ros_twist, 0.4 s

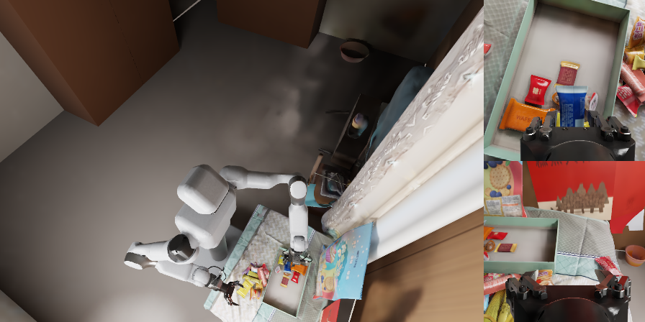R 302 -214 163, 81 10 -57, 13 -99 1, 88. L 468 80 110, 3 -25 -97, -94 -34 6, 44. Camera 367 -347 1858, -25 47 -84, 88 47 0

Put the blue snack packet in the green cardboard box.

right_twist: {linear: {x: 0.000, y: 0.000, z: 0.000}, angular: {x: 0.00, y: 0.00, z: 0.00}}
right_gripper: {position: 0.088}
left_twist: {linear: {x: 0.165, y: -0.182, z: -0.047}, angular: {x: 0.09, y: -0.03, z: -0.53}}
left_gripper: {position: 0.042}
